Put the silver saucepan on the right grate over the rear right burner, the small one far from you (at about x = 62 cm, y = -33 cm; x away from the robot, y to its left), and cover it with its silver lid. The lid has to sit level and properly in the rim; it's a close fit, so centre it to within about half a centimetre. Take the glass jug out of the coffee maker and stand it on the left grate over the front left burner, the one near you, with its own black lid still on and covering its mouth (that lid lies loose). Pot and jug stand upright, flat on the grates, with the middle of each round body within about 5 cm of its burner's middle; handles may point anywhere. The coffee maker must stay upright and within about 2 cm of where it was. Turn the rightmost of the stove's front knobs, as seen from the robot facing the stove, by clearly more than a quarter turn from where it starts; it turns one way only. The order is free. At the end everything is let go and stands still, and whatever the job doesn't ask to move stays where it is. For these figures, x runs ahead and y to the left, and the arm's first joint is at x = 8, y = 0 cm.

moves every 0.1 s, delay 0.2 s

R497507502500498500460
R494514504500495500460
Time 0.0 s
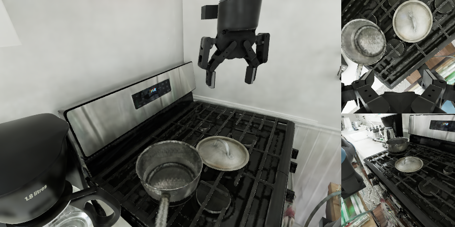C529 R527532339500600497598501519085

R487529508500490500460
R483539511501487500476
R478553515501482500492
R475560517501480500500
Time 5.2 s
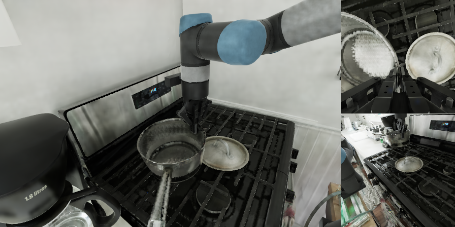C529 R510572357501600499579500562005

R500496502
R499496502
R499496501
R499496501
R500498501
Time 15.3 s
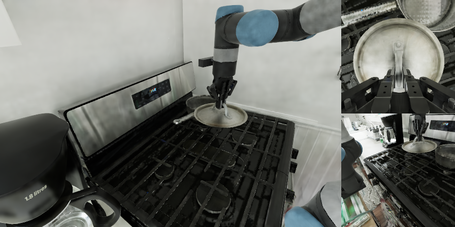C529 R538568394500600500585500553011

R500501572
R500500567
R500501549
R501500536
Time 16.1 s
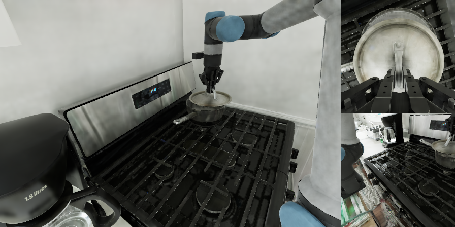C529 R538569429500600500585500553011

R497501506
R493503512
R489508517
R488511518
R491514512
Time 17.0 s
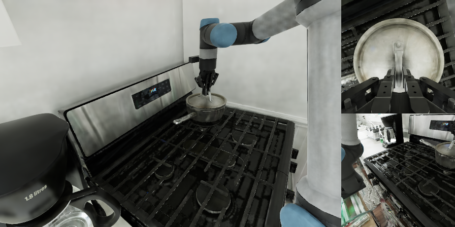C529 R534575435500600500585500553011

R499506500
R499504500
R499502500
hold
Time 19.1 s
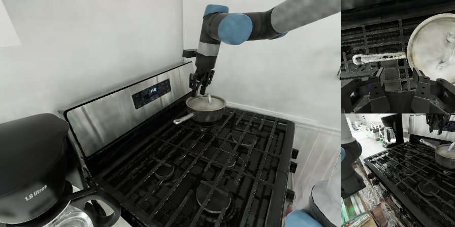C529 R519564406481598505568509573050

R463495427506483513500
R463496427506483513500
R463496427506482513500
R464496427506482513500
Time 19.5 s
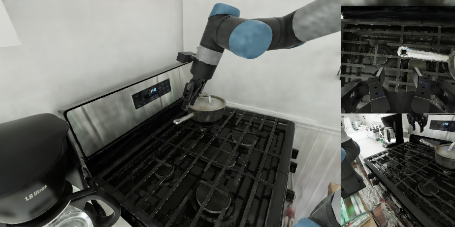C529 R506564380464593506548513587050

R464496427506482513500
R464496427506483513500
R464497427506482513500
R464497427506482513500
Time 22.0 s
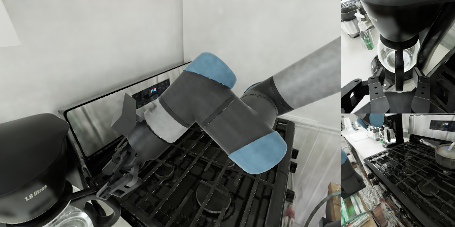C529 R456568306428568487482500598050

R480520495
R483517496
R491509497
R496505499
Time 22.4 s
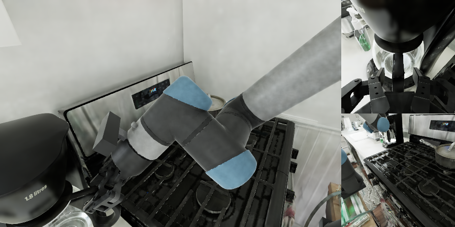C529 R448576305428568486481500598050

hold
hold
hold
R500501500499500500460
R500500500499500500460
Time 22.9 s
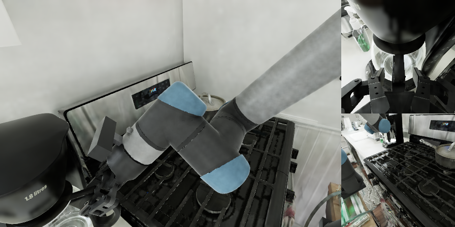C529 R446578304428568486481500598050

R500500500500500500460
R500500500500500500467
R500500500500500500481
R500500500500500500481
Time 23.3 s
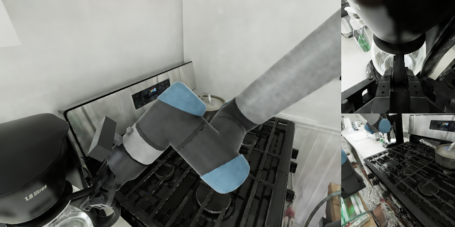C529 R446578304428568486481500598019

R500500500500500500481
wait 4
R503497498
R505494495
R511495490
R515497486
R521499482500498500490
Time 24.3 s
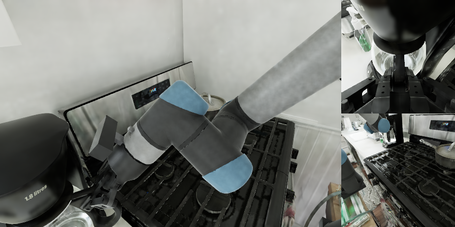C529 R447577303428568486481500598019

R522498480500496500490
R529498476500490500490
R534498474500484500490
R531497479501484501490
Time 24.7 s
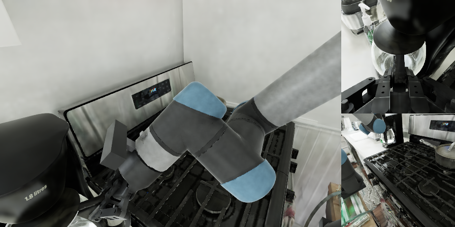C529 R455577297429569483478501598019

R523497485500488501490
R511498493500494501490
R505499497
hold
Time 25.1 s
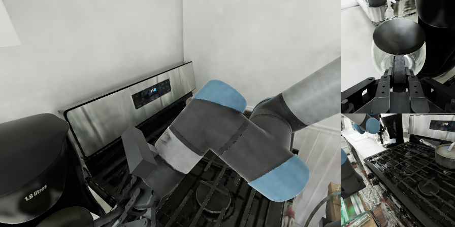C529 R465577290433569472462500592019

hold
hold
R509497504500498500490
R518495508500496500490
R535491518500491501490
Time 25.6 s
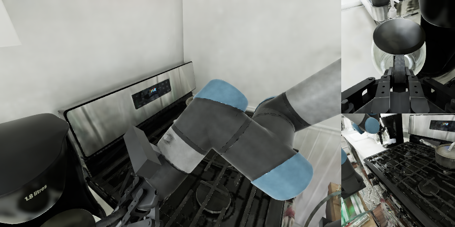C529 R466577290433568470460501592019

R544490524500488501490
R552490534501487501490
R551492538501488500490
R550495545501489500490
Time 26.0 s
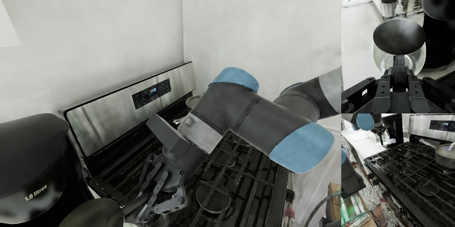C529 R480574298438568462449501586019

R549496548500489501490
R549498550500489501490
R549497551500489501490
R549498551501490500490
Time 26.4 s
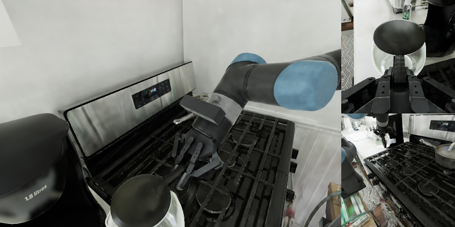C529 R496573312442568455439501579019

R549498551501490500490
R549499551500490500490
R549499551500490500490
R546501547500491500490
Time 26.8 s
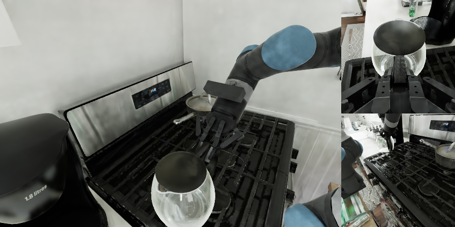C529 R514572330448568448429500570019

R543503543500491500490
R532512532499493500490
R524520523499496500490
R512521510
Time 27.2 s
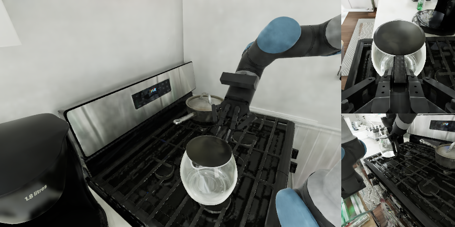C529 R530573346454568443421500562019

R506517505
R501510500
R501507500
R501504499
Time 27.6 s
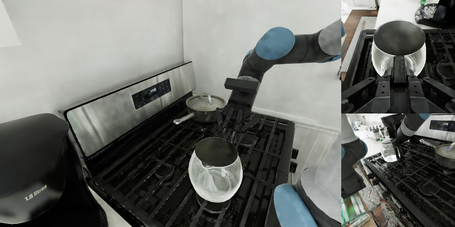C529 R534580351456568442420500560019

R501504499
R500503499
R500502499
hold
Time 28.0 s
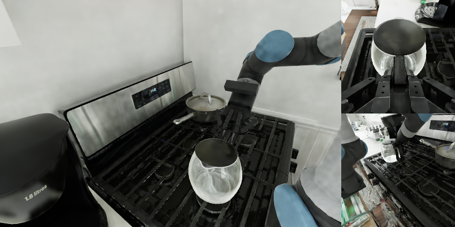C529 R534580351456568442420500560019

R501501499
R501501499
R500500500
R500500500
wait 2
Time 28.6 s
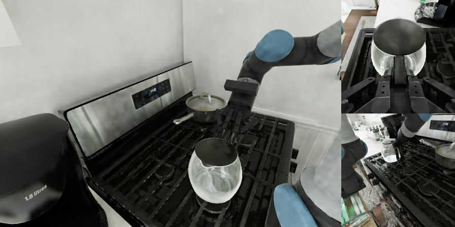C529 R534580351456568442420500560020

hold
hold
R500501499
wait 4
R500500500501500500523
R500500500501500500523
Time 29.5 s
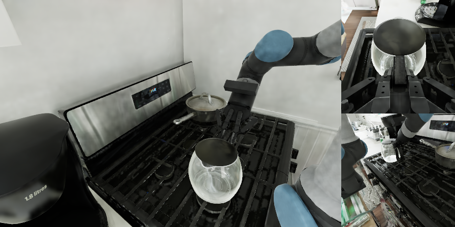C529 R534580351456568441420500560020

R500500500501500500523
R500500500500500500514
R504494506
R508488511
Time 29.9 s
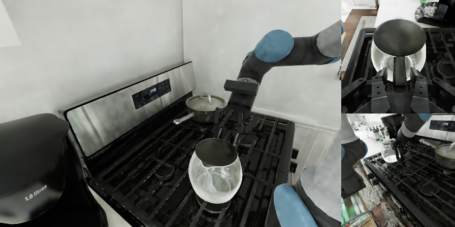C529 R534580351456568442420500560042

R518476522499503499500
R524469528497505499500
R529476527490516495500
R529488520484524493500
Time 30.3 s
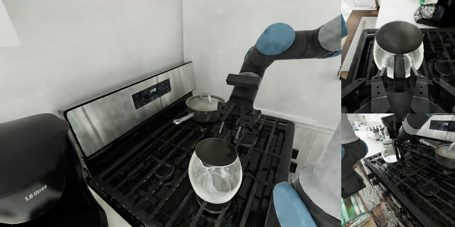C529 R538575356455568442421501561042

R529503512477535489500
R528509509475539488500
R527514506472542487500
R527515505472542487500
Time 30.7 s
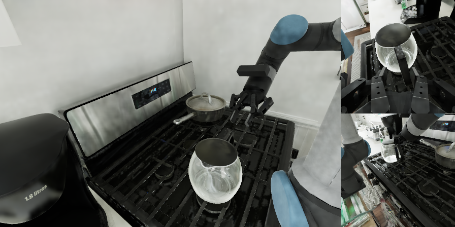C529 R548571363443561444444522580042

R527515504472542487500
R527515504472543487500
R528515505472543487500
R528515505471542488500
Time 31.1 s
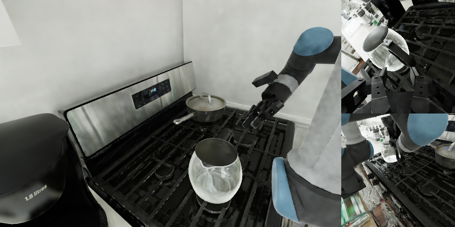C529 R557576364427554458495557582042

R530516506470542489500
R531516505470542490500
R533517506469542491500
R533517506469541492500
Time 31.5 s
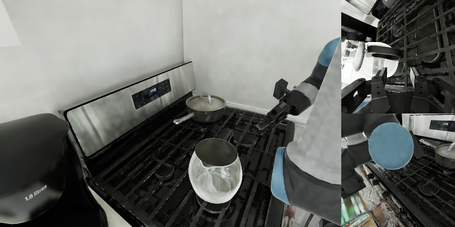C529 R569583366418554482545580539042

R536517507467540494500
R537517507467540495500
R540517507467540499500
R541518507467541501500
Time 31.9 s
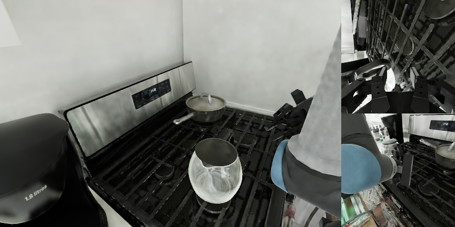C529 R579588368418558499557581487042

R545517508467540505500
R546518509466540507500
R547518509467540509500
R547518509467540509500
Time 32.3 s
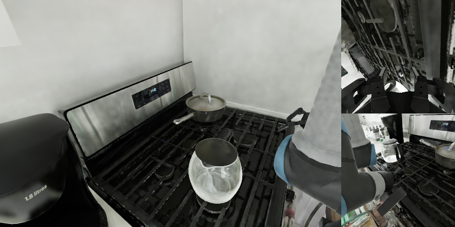C529 R594594370421559515535564431042

R547518510468539509500
R547519510469538509500
R545525513473532508500
R543529515476527508500
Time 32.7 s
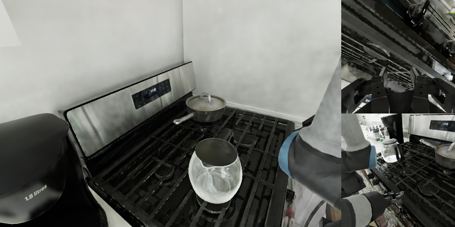C529 R613602374426560530482525405042

R536537519484515506500
R531541521490507505500
R523544523497497503500
R520543524500494503500
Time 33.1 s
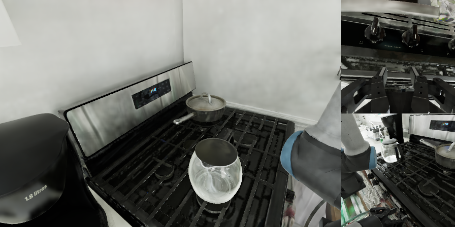C529 R625612379428561533459502409042

R514534519501494502500
R511526514501496502500
R505513507
R503506504
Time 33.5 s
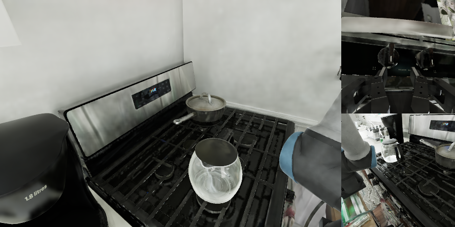C529 R631626386424559528465500407042

hold
hold
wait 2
R501502500502501504486
R502505500504502508486
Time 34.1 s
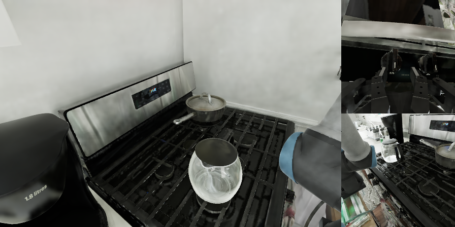C529 R632628388424558528466499406042

R504511500507505517487
R505515500510507522500
R504516501512509526500
R502515502512509526500
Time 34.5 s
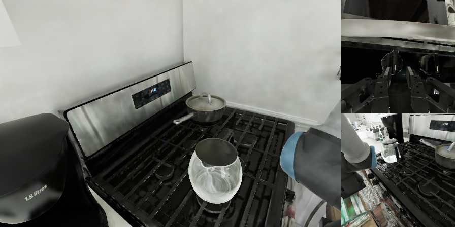C529 R633631388418546533462500407028

R497509504511508520500
R494505505511507514500
R494501503514504502500
R498501501517501495500
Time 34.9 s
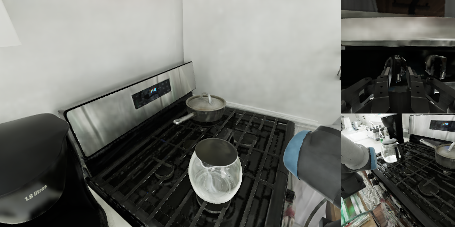C529 R632635389413514548452502412028

R500500499523498487500
R501499499528497484500
R501498499536496479500
R501498499540495477500
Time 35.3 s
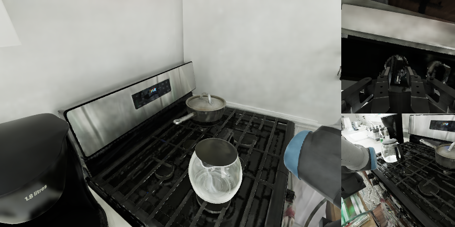C529 R631635390414510550455530416028

R500498499543495475500
R500499498543495475500
R499499498543495475500
R500499499543495475500
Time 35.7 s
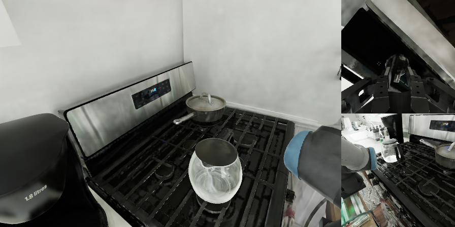C529 R631635389414510550473573438028

R500499499544495475500
R499499499544495474500
R499499499544495474500
R499500499543495475500
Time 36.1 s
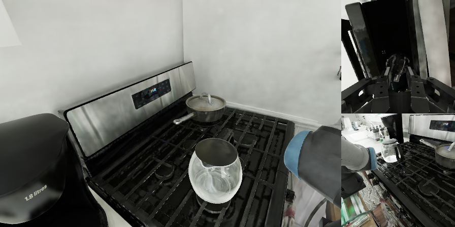C529 R631635389414510550504599486028

R499500499542495476500
R498500498540495477500
R498499499534496481500
R498499499529496484500
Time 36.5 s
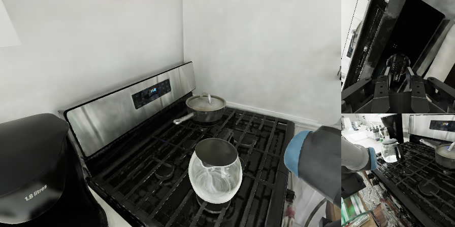C529 R631636389414511550536582544028

R498499499519497489500
R498500499514498492500
R498499499506499497500
R498499499
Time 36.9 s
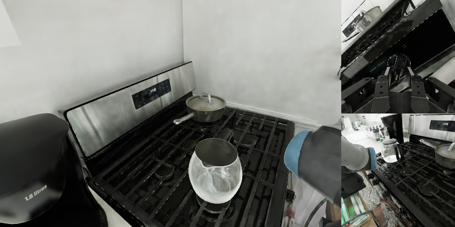C529 R631635389414511550546560565028

R498499498
R498499498
R498499499
R498499499
R498499499
R498499499
R498500499
R498500499
R498500499
R498499499
R498499499
R498499499500500501517
R498500499500500501517
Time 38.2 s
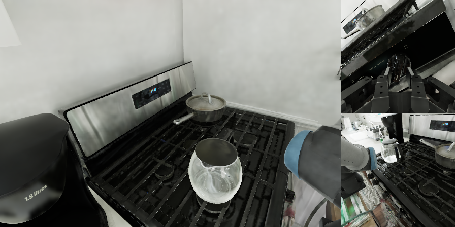C529 R631635389414510550547557568028

R502499496498498497516
R506499494496496494500
R510492492493495487500
R511487492491495482500
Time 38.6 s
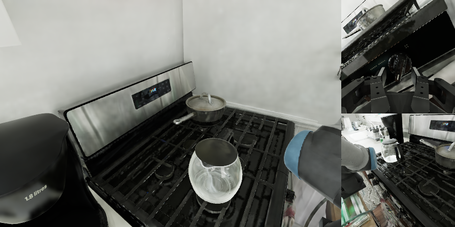C529 R631635388414512549547557568045

R511476492488496475500
R511471492486496472500
R509469493487497473500
R508473494489497476500
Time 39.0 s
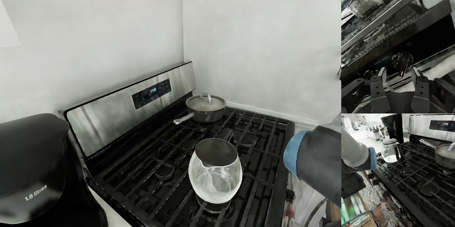C529 R635628385419542540558552563045

R505480496493498483500
R504486498495499487500
R502493499497500494500
R502497500499500497500
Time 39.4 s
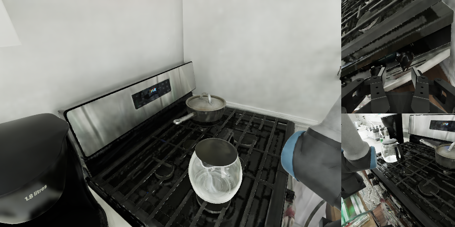C529 R637621383430564532567544560045

hold
hold
hold
hold
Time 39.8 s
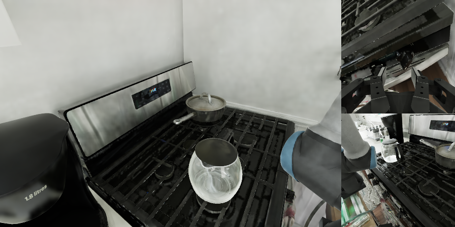C529 R637620383432567531568543559045

hold
hold
hold
hold
